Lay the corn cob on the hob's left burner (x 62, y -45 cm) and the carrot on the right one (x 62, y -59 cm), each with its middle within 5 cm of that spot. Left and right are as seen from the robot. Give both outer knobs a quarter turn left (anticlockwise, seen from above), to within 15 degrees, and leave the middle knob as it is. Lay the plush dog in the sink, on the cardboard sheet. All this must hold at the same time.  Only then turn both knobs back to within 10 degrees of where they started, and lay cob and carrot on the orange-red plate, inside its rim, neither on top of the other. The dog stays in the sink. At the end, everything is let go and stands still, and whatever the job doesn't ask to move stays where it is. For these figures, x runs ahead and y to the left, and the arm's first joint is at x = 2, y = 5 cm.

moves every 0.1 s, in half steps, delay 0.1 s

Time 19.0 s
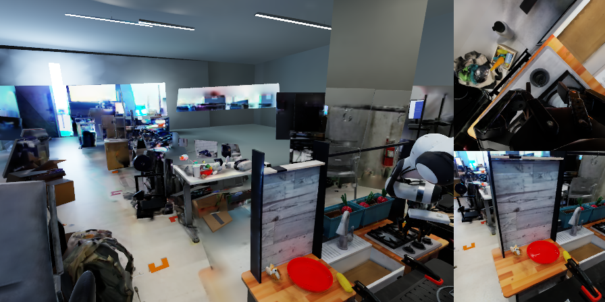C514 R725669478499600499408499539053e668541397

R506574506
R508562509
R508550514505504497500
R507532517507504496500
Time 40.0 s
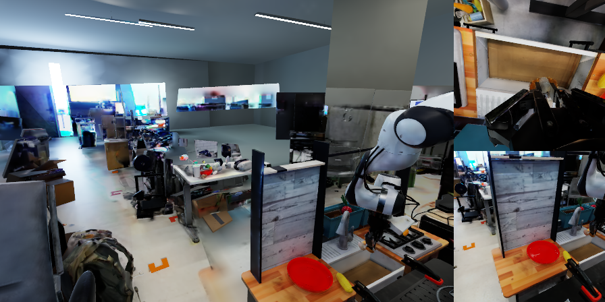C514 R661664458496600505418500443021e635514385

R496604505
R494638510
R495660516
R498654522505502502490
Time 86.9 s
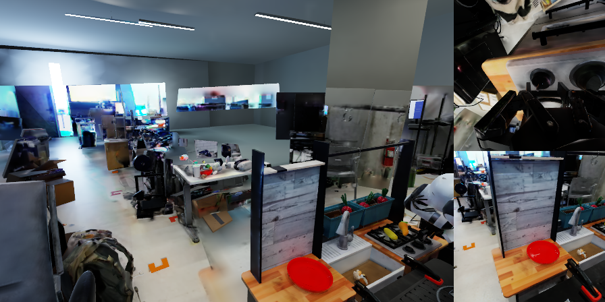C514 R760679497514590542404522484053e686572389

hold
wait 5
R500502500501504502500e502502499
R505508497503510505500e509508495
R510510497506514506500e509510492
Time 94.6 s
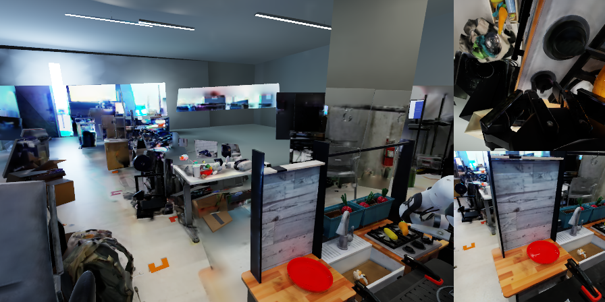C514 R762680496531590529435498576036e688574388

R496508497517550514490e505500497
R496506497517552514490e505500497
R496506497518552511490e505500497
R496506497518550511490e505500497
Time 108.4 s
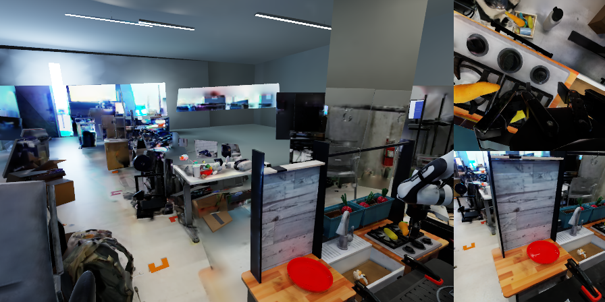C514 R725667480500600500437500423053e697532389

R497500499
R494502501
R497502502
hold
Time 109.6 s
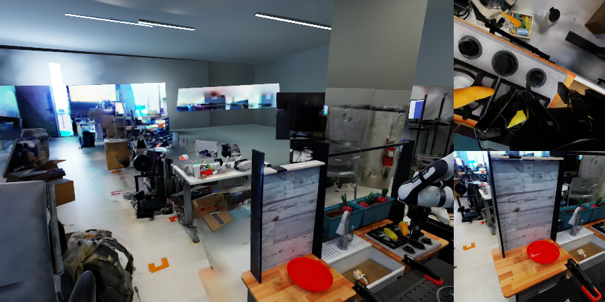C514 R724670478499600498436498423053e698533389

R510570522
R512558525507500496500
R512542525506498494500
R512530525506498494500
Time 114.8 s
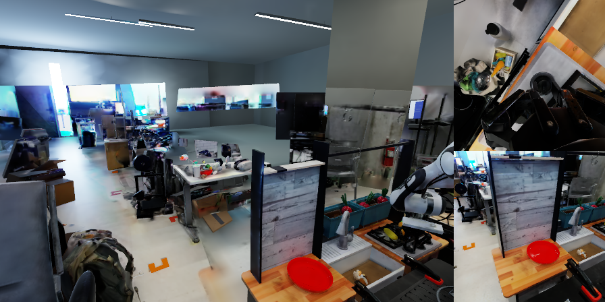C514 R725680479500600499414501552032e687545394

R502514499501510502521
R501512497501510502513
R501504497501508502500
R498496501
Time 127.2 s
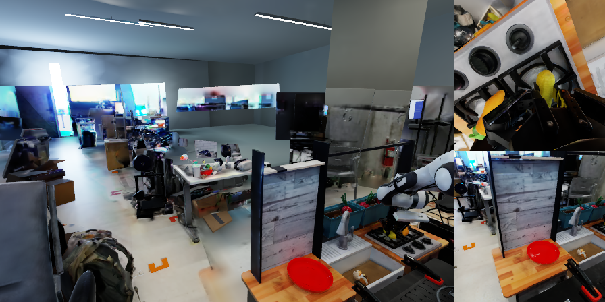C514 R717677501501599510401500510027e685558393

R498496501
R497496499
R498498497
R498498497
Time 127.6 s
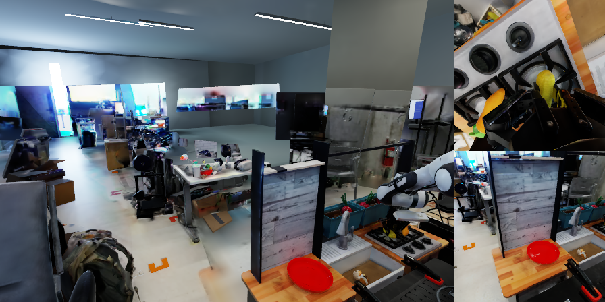C514 R717676501501599510400500510027e685558393

R498498497
R498498497
R498498497
R498498497
R498498497
R497484495
R497470495
R494432490
R489400485
R469394465
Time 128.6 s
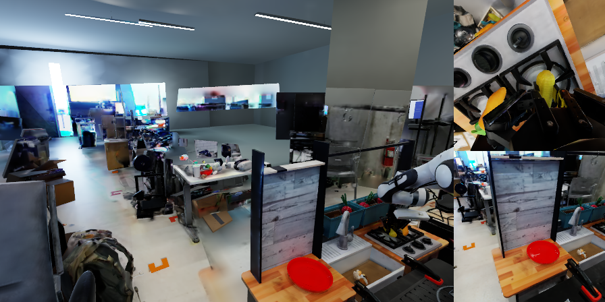C514 R717673501501600510401500510027e685553394

R447398443500502500490
R410428406
R386452378500504500490
R368470359500506500490
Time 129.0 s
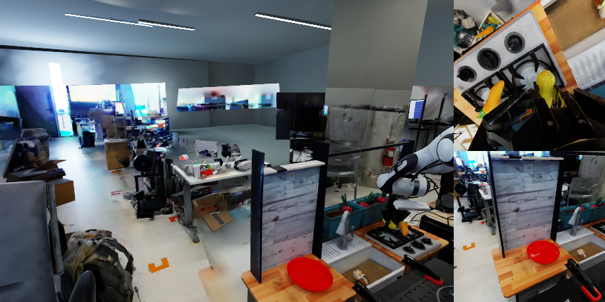C514 R710660497501599511401499511027e682534394

R358478346497506499490
R357476347499506498490
R356472358501506497490
R354468371503506498490
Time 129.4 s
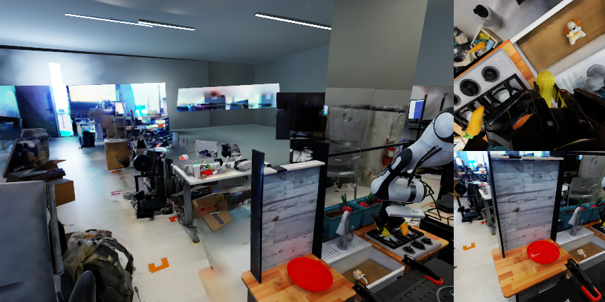C514 R689660479500600509401499514027e672516392

R353468381503506498490
R349470394503506498490
R348474404503506498490
R345480415503506498490
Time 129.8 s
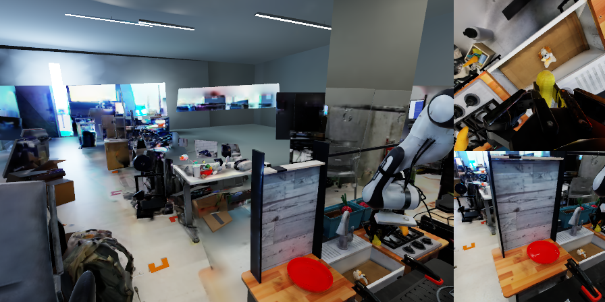C514 R666659462501600508402499518027e660506387

R343486425505506497490
R342496435506504499490
R340502443506504499490
R340512452506504499490
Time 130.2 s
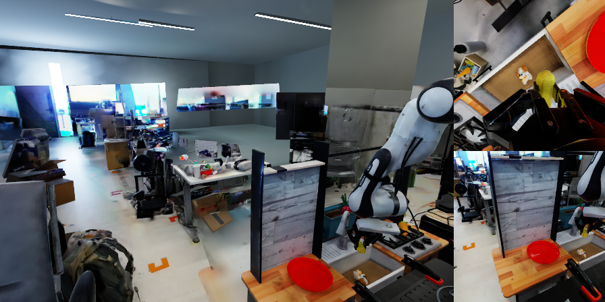C514 R645659451502600507402500521027e646502383

R340520459506506499490
R345530470506506499490
R352542477506504499490
R372546492506504499490
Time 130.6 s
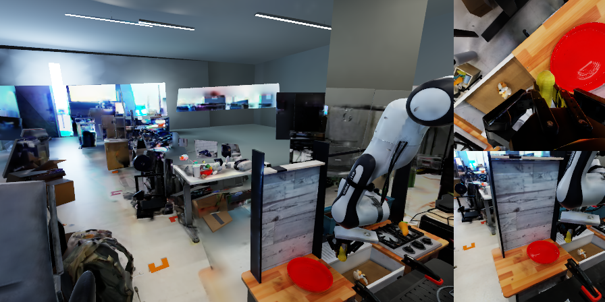C514 R620660442502600507403500524027e632502377

R390546500506502499490
R418538509
R441530513
R463520516
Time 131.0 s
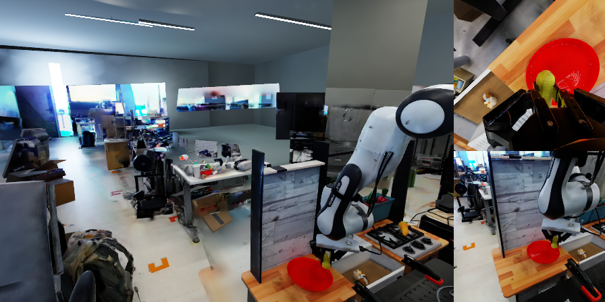C514 R601666437502600509404500527027e620508373

R479514516
R487510514
R488508511
R487508510
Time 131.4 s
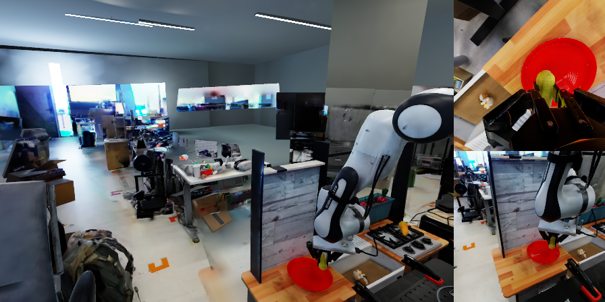C514 R600667438503600509404500527027e618510373

R484508509
R488508507
R490508503
R495506503
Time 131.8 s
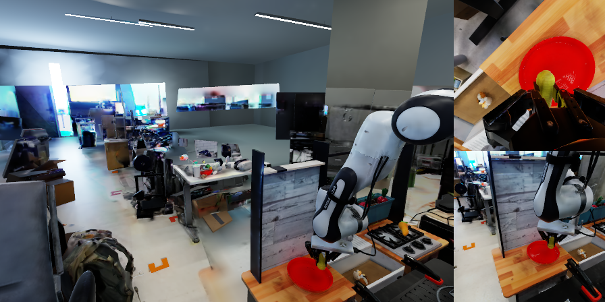C514 R598667439502599510404500526027e618511373

hold
hold
hold
R502496499
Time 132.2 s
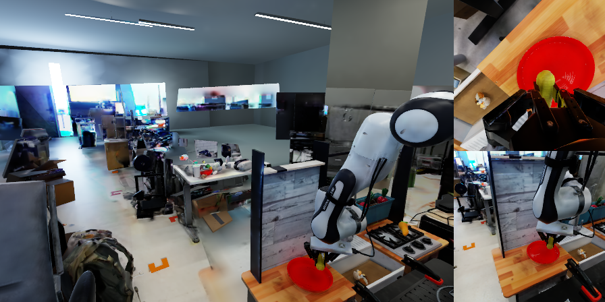C514 R598668439503599510403500526027e617512374

R501496497
R501496497
R501496497
R501496497
R501496497
R501496497
R502510499
R502522499
R501544502
R500564504
R496574509
R493576513
R490568515
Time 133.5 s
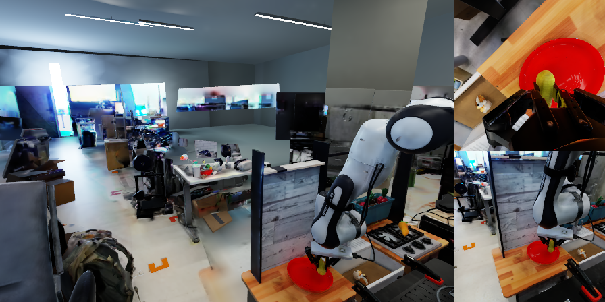C514 R599674438504600508403502526027e616516375

R489558518505502504490
R489542518505502504490
R490528515504502507490
R490518515504502507490
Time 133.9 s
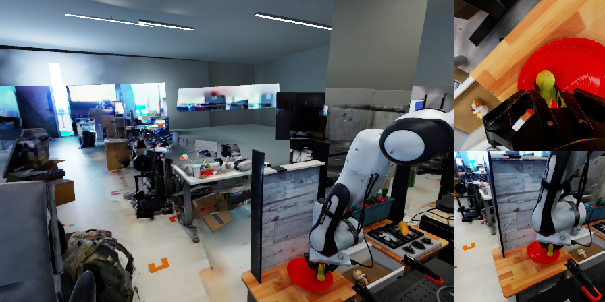C514 R599681439505600508403503526027e615522376

R491514512504502507490
R492512511504502507521
R491512509503502505521
R495512507503502505521
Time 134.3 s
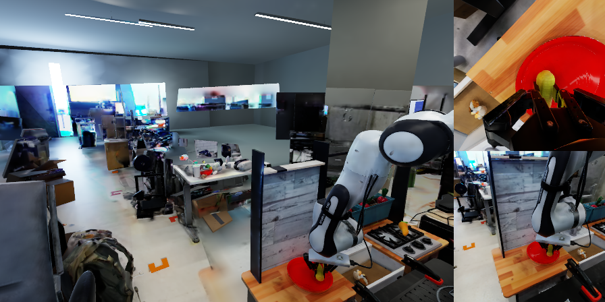C514 R598681440504600509404502526031e615523377

R497508506502500503512
R497504504
hold
hold
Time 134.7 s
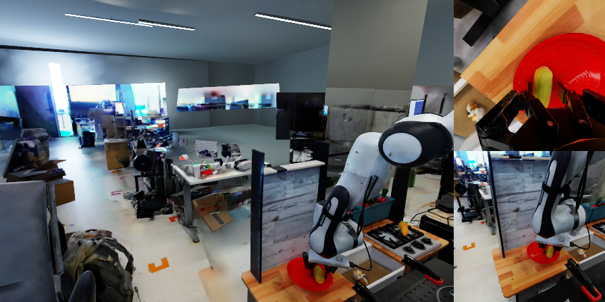C514 R598683440502600510404500527048e616525378

hold
hold
hold
hold
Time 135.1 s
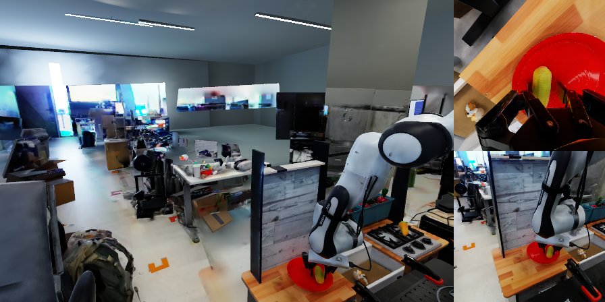C514 R598683441502600510404499527048e616525378

R503482496
R503466496
R508428493
R513392490
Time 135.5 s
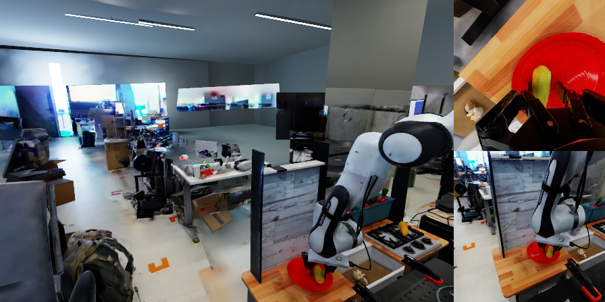C514 R597683441502599510404499527048e616525378

R548378491503502496512
R582376491502504495512
R630396494502506492509
R663416500504506491500
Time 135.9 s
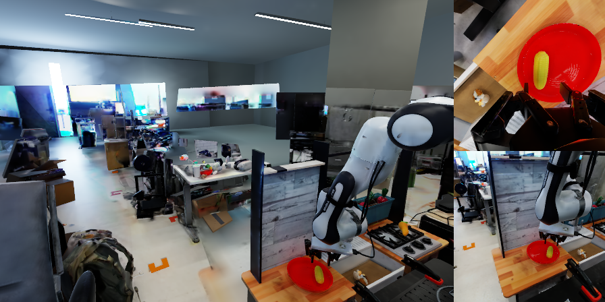C514 R600670444501599513404498527060e619515376

R681434508507508492500
R691446517508508493500
R686454524509508495500
R679458533510506497500
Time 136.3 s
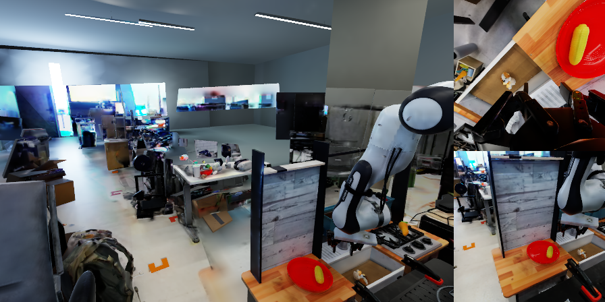C514 R628661449507598517405501532060e629506378

R673466543511506496500
R665472549511506496500
R660480557511506496500
R655486564510506497500
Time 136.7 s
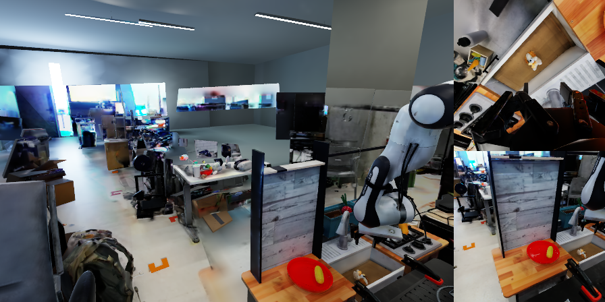C514 R656657457510597523407501536060e643504383

R653492577510506497500
R651502585511506496500
R650510592511506496500
R649516598512506498500
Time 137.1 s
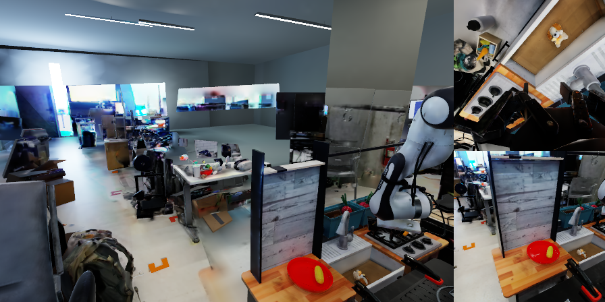C514 R681655467514595528408502539060e657506387

R647520603512506498500
R649522607512506498500
R648524609511506496500
R647526610510506497500
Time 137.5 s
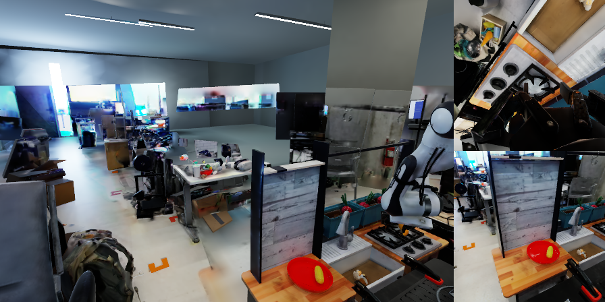C514 R702655479517593533410501543060e668513391

R641528612510506497500
R635526610510506497500
R618526599508504498500
R600526588508502498500
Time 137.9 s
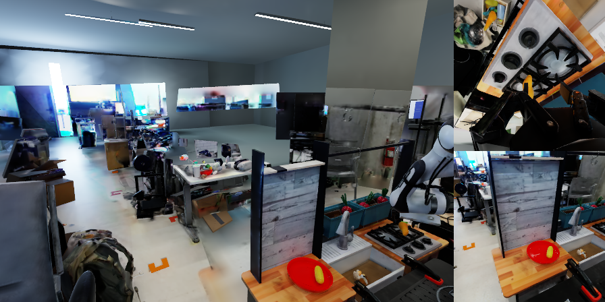C514 R725656493520590538412500547060e680524393

R571522570
R549520555
R523516537
R506512527
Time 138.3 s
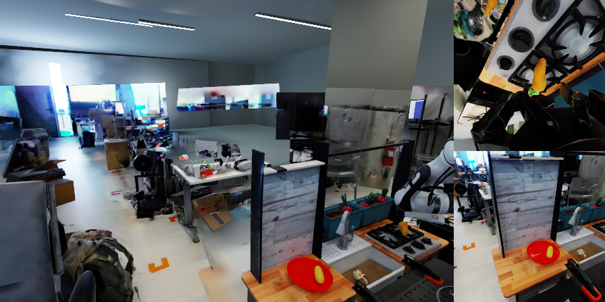C514 R739658502522588541413500549060e687536393

R496508518
R493508513
R495506507
R496506505
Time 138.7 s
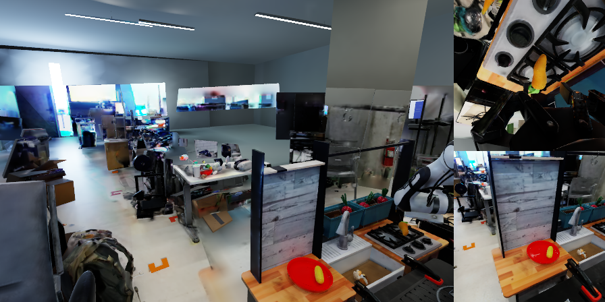C514 R740659505522588542412499548060e688539393

R497504504
R498504501
hold
hold
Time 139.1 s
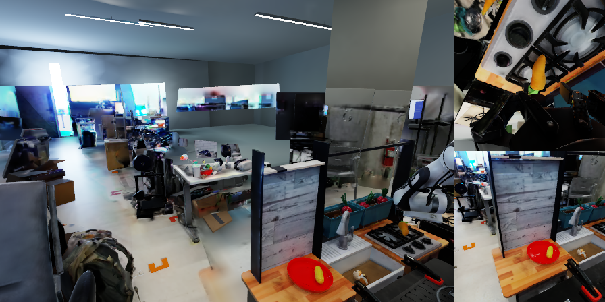C514 R740659505522589541412500547060e688540394

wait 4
R500500500500502500500e492500502
R503502498e484502504
R504504495499504498500e474506507
R504504495e460510511
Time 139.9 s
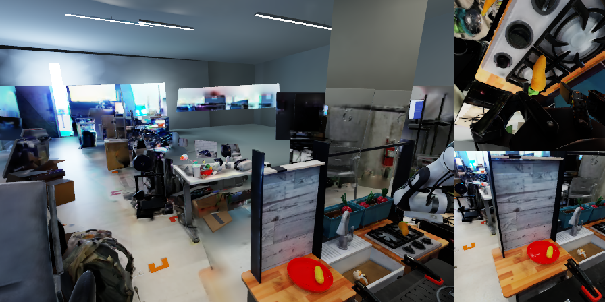C514 R740660505521589541412499548060e688541394

Re449514515
R497500502e442516514
R495496507e443518513
R494492510e450516510
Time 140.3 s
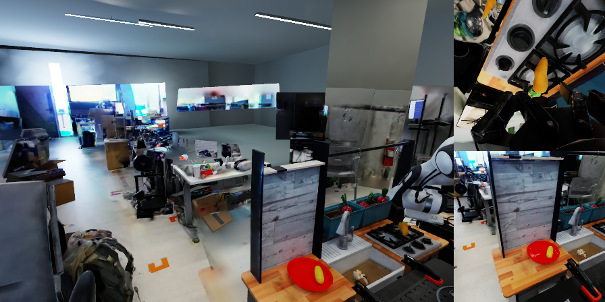C514 R740661504521589540413499549060e683542395

R499490510503496496500e463512507
R503492505e475510505
R508494502
R510496501
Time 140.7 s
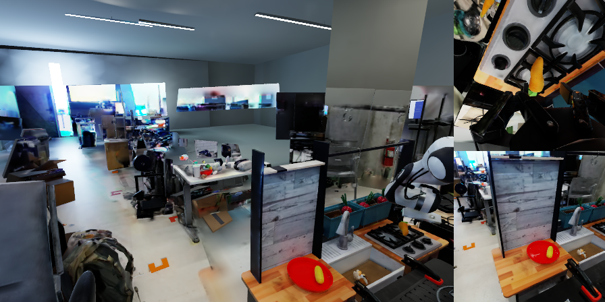C514 R739660505521589541412498548060e678543396

R509496500
R509496500
R505496502
R503496501
